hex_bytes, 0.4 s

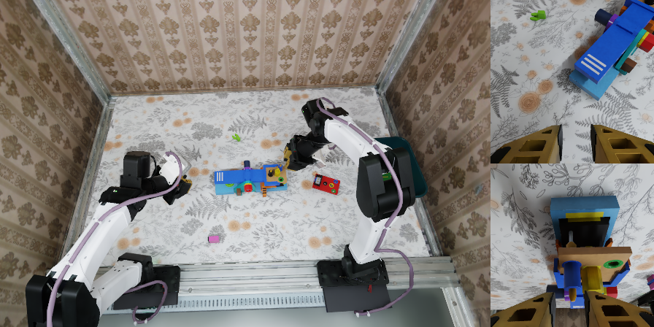R 116 828 472, -50 86 -4, 6 -1 -100, 22. L -199 789 393, 54 67 51, 69 -1 -72, 21. Camera 939, -2 87 49, 100 2 0

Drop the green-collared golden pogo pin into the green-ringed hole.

7F97FF8047F78017FFC54800800800800800800C91
